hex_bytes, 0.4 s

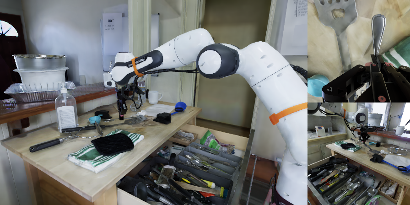R -172 356 941, -9 99 8, 40 11 -91, 7. Camera 430, 0 28 96, 100 -1 0

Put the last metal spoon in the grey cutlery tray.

805801809800800800FF6
